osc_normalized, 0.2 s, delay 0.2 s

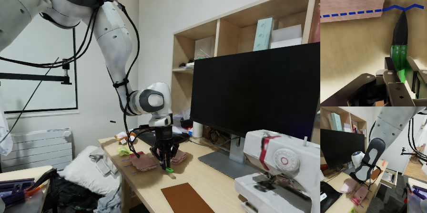R 551 18 34, -1 -23 -97, 100 -6 0, 17. Camera 206 -477 374, 52 84 -15, 85 -52 3

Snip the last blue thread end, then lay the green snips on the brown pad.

[-0.034, -0.177, -0.001, 0.073, -0.015, -0.044, 1.00]
